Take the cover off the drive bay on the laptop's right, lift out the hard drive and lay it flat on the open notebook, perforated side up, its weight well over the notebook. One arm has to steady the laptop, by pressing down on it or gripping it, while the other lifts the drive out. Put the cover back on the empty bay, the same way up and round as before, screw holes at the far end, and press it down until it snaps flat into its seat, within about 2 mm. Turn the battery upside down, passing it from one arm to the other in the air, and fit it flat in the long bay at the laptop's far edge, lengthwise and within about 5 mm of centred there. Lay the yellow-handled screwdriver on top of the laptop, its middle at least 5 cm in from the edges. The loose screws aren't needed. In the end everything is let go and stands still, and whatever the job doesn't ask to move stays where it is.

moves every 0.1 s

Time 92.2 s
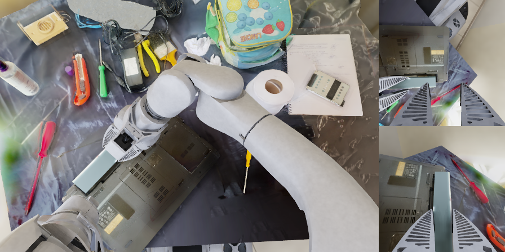C573 R461677293450585483425468558043e558593241 L449640247476597511440494420070e446499191

hold
hold
R500503500e494506497
R500505500499500500490e491509496
R500506499
R499506498
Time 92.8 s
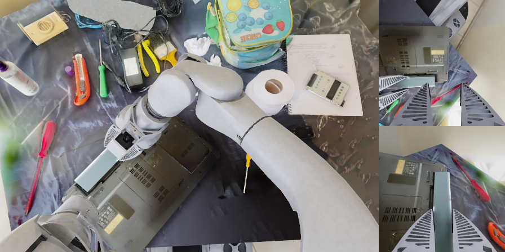C573 R462678293450585483425468559043e556595240 L449640247476597511440494420070e446499191

R498505498
R499505498
R498505497
R498505498e490509495
R499504498e490509495
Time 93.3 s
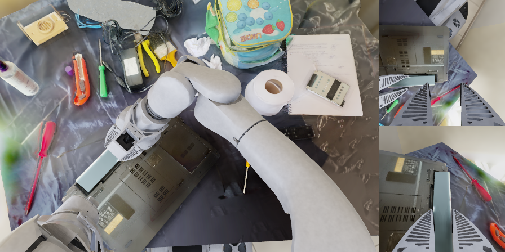C573 R462680293450585483425468558043e554598239 L449640247476597511440494420070e446499191

R499504497
R501506498
R500504499e491503497
R499503498
R499503498e492502497
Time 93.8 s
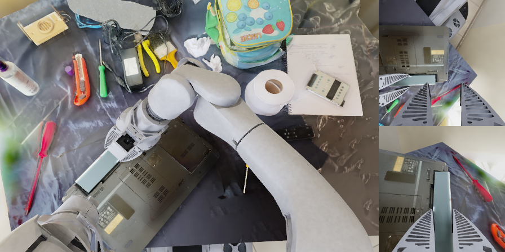C573 R461682293450585483425468558043e552601237 L449640247476597511440494420070e446499191

R500503499e492501497
R500500500
R500500500
hold
hold
